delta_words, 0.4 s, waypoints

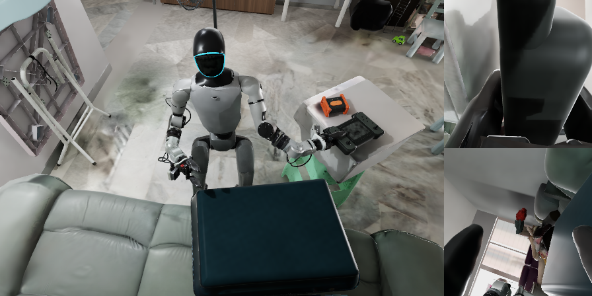R -98 890 447, 58 -24 -78, 1 96 -29, 78. L 490 848 619, 94 -4 35, -3 -100 -3, 33. Camera 1760, 0 83 55, 100 0 0

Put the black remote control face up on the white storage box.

R right 0 tipaway 0 close 1 L left 4 down 21 near 1 tipleft 1 close 33
